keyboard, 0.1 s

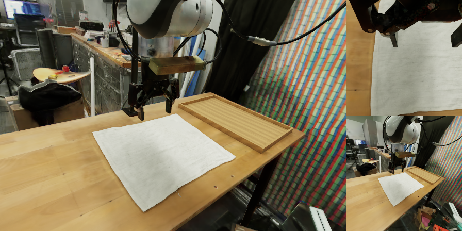R -24 259 509, 6 100 -3, 80 -3 60, 85. Camera 419, 5 44 90, 99 -11 0

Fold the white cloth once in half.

> a25 f22 s11 j1
